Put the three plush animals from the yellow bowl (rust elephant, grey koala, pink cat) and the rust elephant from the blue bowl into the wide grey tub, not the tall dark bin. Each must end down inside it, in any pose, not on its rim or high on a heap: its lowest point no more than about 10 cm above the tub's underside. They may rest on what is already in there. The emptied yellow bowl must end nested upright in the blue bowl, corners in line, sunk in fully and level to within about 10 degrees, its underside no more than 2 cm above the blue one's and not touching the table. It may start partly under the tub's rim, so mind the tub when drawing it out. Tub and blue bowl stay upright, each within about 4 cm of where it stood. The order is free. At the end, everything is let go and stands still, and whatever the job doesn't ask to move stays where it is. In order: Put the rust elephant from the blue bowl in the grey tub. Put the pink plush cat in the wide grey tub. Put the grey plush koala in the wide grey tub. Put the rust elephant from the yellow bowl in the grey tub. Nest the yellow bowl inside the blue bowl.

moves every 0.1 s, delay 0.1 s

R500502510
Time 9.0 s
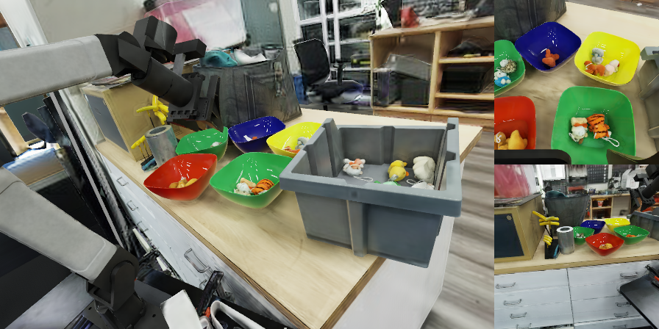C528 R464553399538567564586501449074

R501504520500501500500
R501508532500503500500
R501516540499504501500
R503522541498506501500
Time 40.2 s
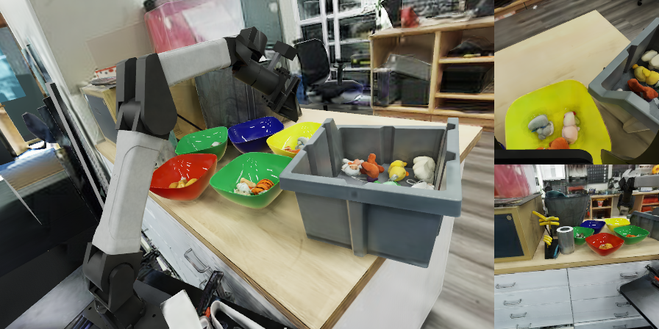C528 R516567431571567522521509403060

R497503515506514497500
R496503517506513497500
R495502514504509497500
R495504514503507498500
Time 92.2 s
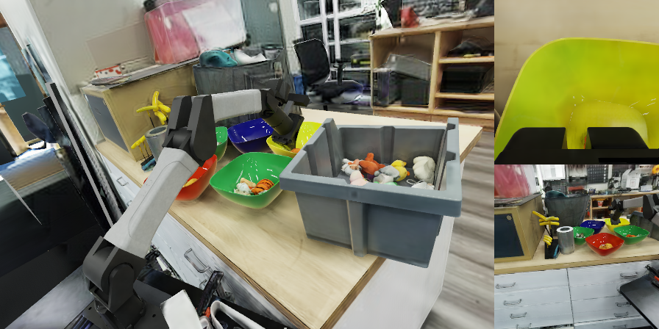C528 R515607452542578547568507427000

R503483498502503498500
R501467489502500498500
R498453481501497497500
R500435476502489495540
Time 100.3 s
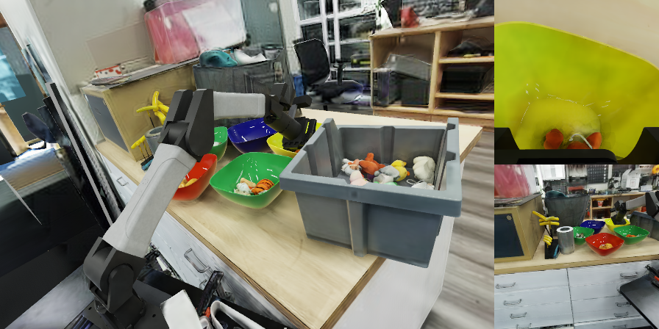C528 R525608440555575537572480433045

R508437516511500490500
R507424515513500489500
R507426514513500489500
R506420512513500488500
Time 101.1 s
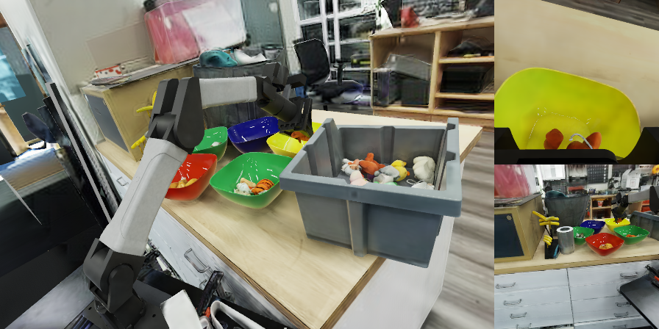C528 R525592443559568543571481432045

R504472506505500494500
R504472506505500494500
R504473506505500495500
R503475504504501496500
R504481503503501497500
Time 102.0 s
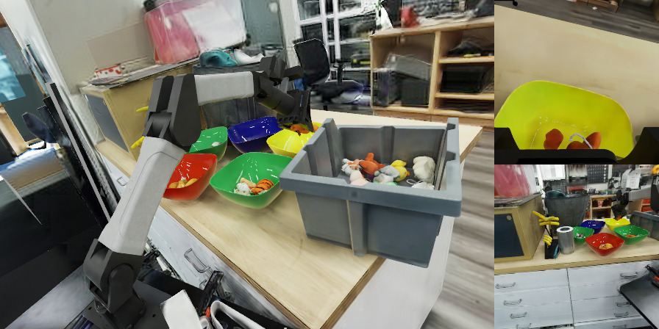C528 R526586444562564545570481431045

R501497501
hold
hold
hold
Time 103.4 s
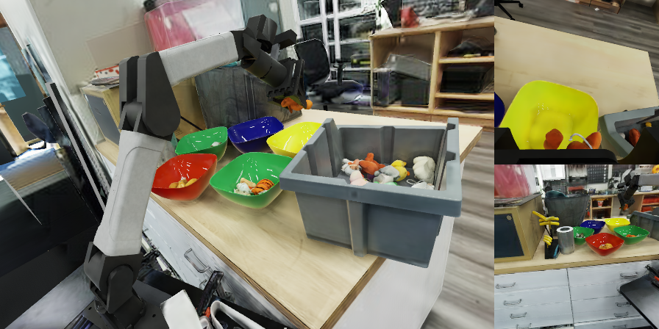C528 R521562431558567547573483434045

R494504457494494511500
R497503457495494511500
R500502456496494510500
R502502456496494510500
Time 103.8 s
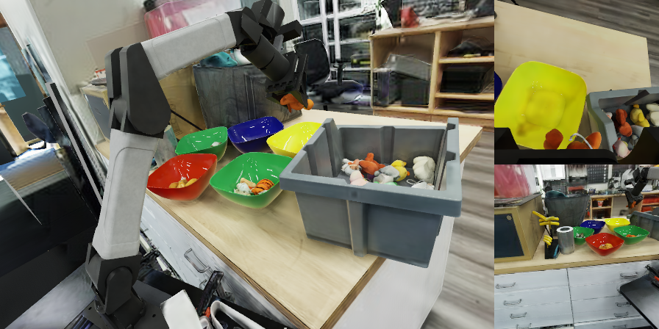C528 R520558417551574545576486436045

R505503457497494510500
R508503458497493509500
R513501461499493508500
R516501463499493507500
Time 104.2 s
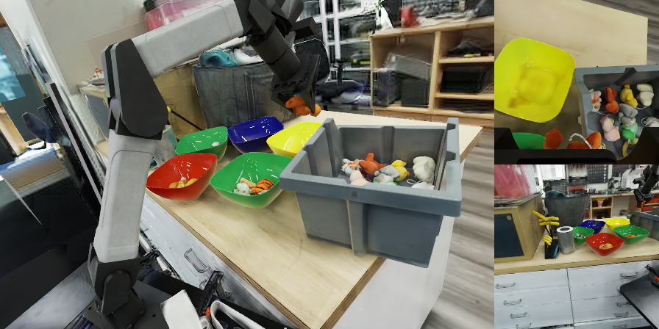C528 R521556402542580542579490439045

R520508465499493506500
R524519467499493507500
R526534469498493508500
R529543470498493508500
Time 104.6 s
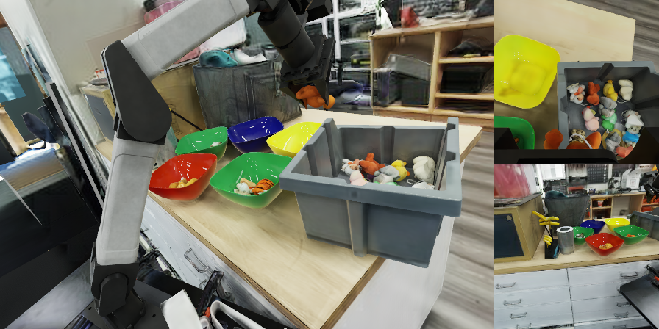C528 R526549389541580544581490442045

R530551477498493508500
R530554483498493508500
R530559493498494507500
R528562499499495507500
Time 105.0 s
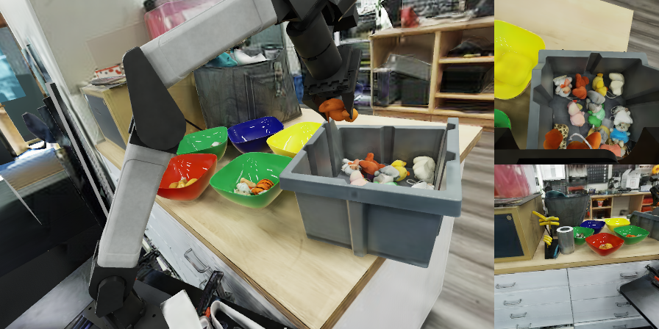C528 R535557381538581544583491445045

R524564503499496508500
R519568504498497510500
R516571503498498511500
R515572502498499510500
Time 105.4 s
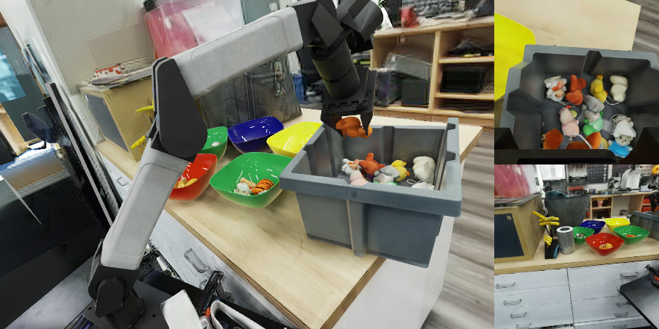C528 R542567382536582545585491448045

R509556500499499509500
R503557497498500511500
R501560495497500512500
R501564495497500513500
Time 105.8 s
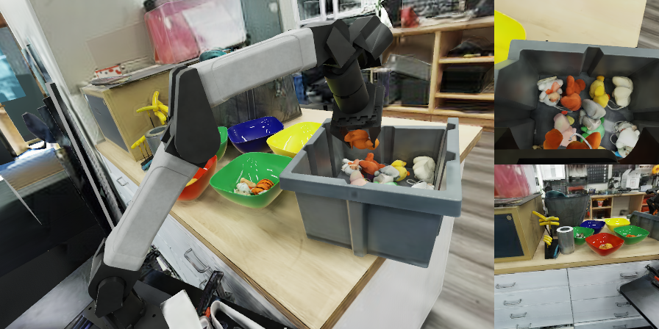C528 R546576384535582545585492448045

R499560494497500512500
R499555493498500511500
R498549492498500510500
R496550491498500510500
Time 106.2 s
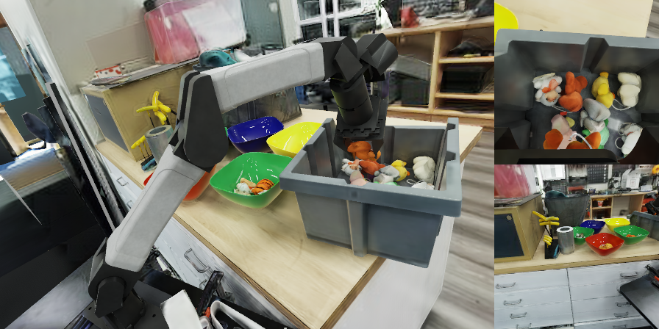C528 R547583385533584544585494448045

R496553490497500511500
R494554488497500512500
R495550488498500511500
R495551488498500511500
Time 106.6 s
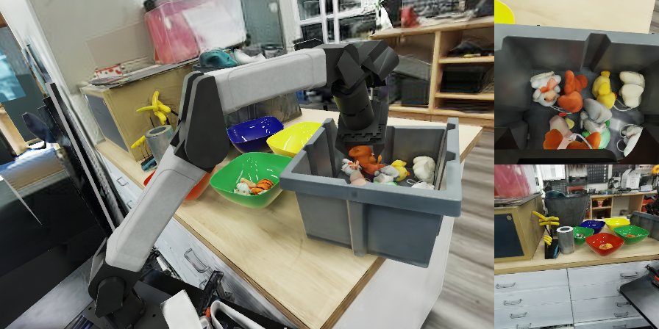C528 R548586385532584543586494449045

R494551489498500511500
R494548490498500511520
R493546491498500511520
R493544491498500511511
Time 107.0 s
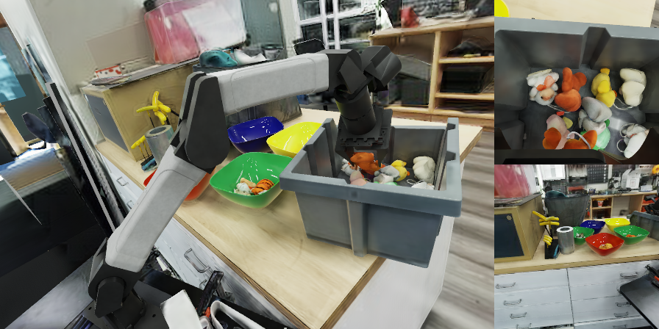C528 R548588384532584543585494448053

R493543491498500511500
R493543491498500511500
R493542491498500510500
R493538492498500509500
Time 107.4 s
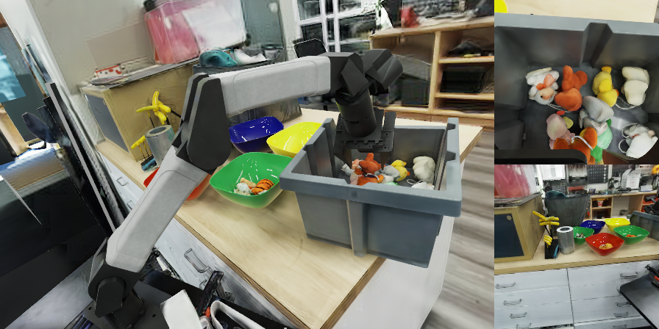C528 R548591384530585543586496448064

R494526494499500507500
R498512498500500503500
hold
R499497501
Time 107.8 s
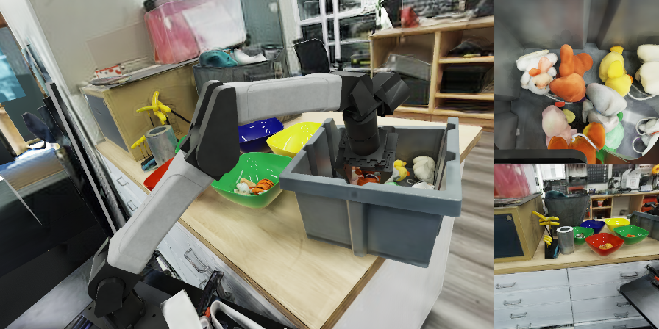C528 R546600382524588542586501448064

R499497501
R500497501
R501495501
R501495501
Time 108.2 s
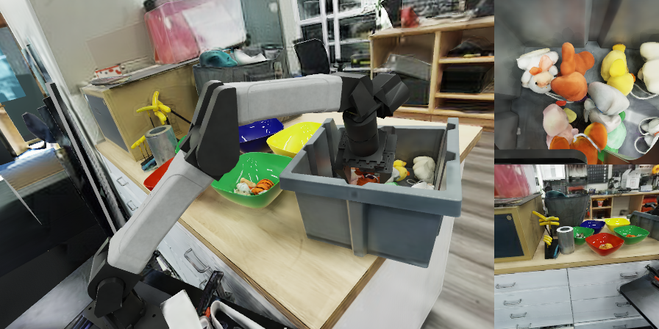C528 R546600382523588542586502448064

R501495501
R501495501
R501496501
R501496501
R501496501
R499486499500500499507
R497476497500500499507
R495462494
R499447493502500495500
R502436492503500491500
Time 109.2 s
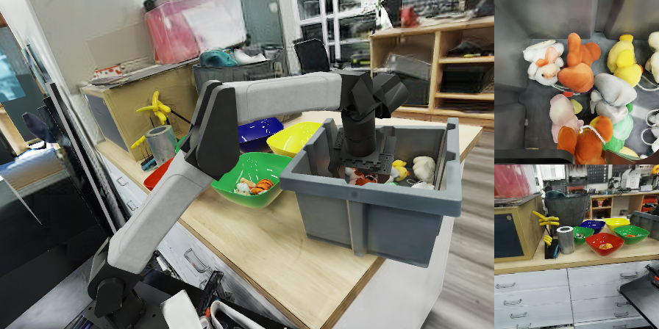C528 R543600380519590540585505448072

R503430490504500489500
R501430488504500488500
R499433488504499489500
R495438488504498490500
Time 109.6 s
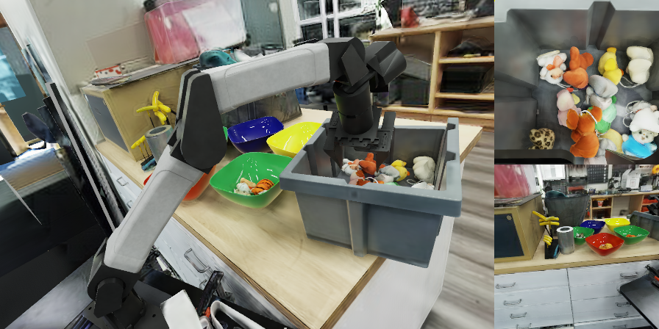C528 R542585378523588541585502448071

R493442489504497491500
R489444492504494490500
R485443495504491490500
R479446503504488491500
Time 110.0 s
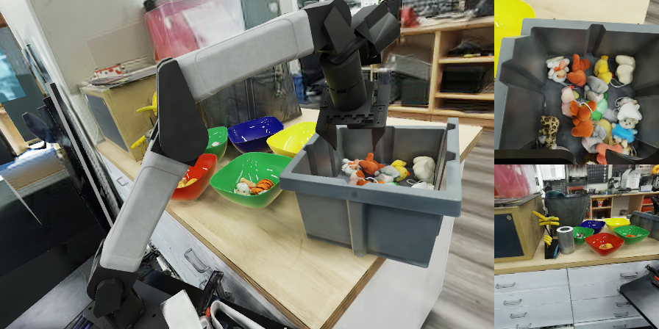C528 R538569374528585544587497451071

R474452510504486492500
R473462521504484493500
R469469528503482495500
R464479536502480497494
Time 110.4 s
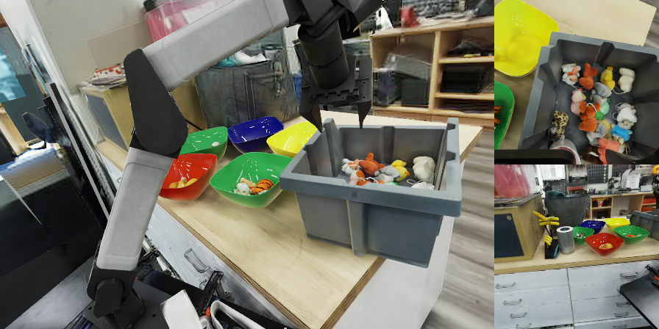C528 R531558375526583549592494461071

R466486540502479497494
R468490539503480496491
R467494537503480496494
R469497537504480494489
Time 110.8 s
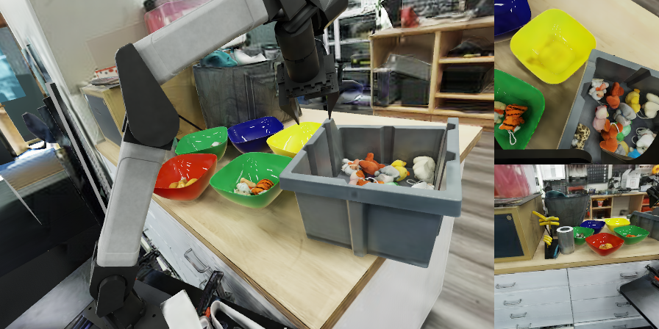C528 R522556386518582554597494478061

R471499538505479493494
R471502537505479493489
R472503537505478493494
R473506537505478493494
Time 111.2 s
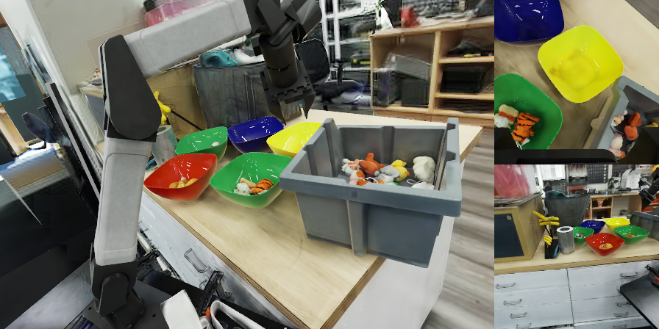C528 R513559400509579561599488500041

R474507538505478493494
R475509538505479493489
R477510537505479493495
R478513537505480493500
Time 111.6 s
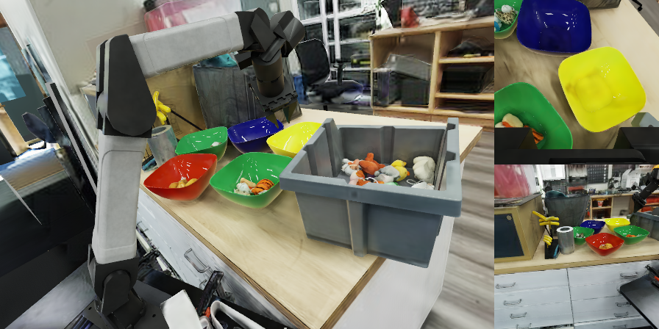C528 R506564412501576565596482520028

R480516536505480493500
R481521536504481494500
R482526536503481495500
R488524525501486498500
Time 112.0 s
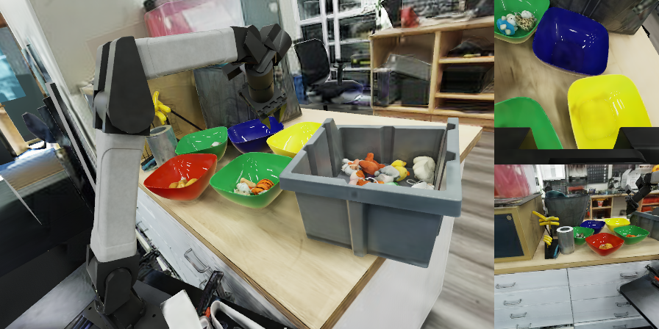C528 R501567423495572570589471536028

R489532522499488500500
R492535521498490500500
R492534522499490500500
R491529517498492501500
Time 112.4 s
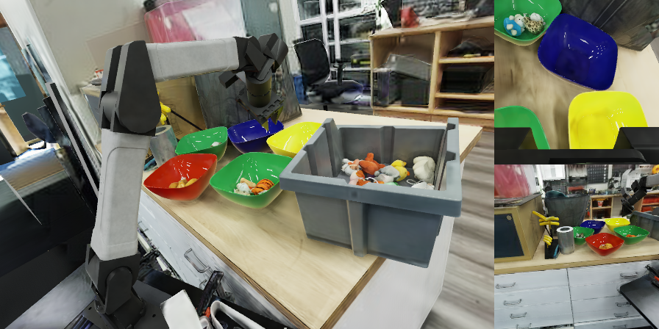C528 R499571430490570570583467545028

R492527514498493501500
R495524513499494500500
R496525513499494500500
R494526511498494501500
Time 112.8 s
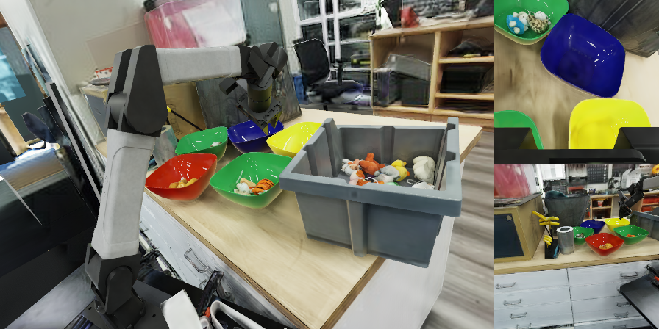C528 R498575433487570570580465549028

R494527510498495502500
R495525510498495502500
R494524510498495502500
R494524510498495502500
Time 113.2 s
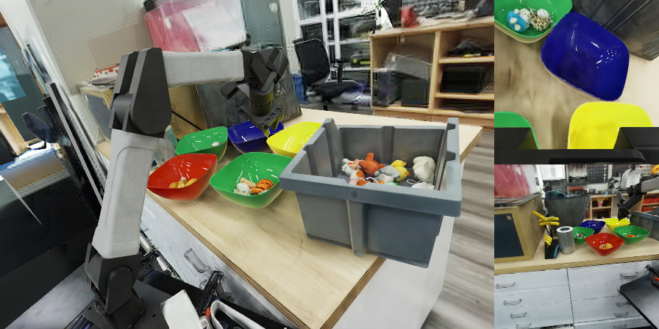C528 R498578435486570570578465552028

R495520509499496502500
R495515508499497501500
R496513507
R495513506499498501500
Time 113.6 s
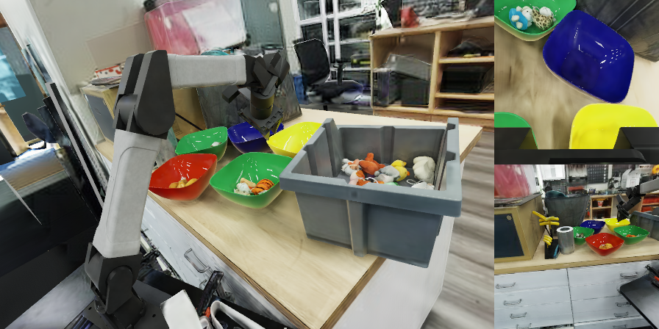C528 R498581436484570570577465553028

R496513505499498502500
R495514504498498502500
R495514503498498502500
R497510502
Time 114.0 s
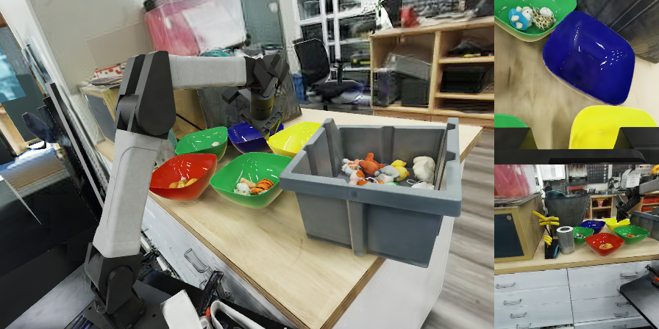C528 R498582437483570569577465554028

R498504501
hold
hold
hold
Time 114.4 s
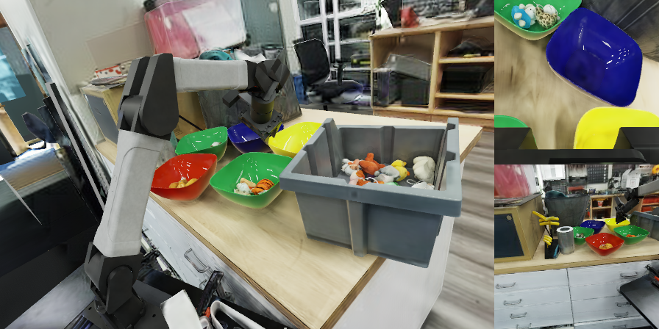C528 R497584438482571568576466555028

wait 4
R501503501
R501506502
R501509503
R502513504
R502516503
R501519503
R501519502
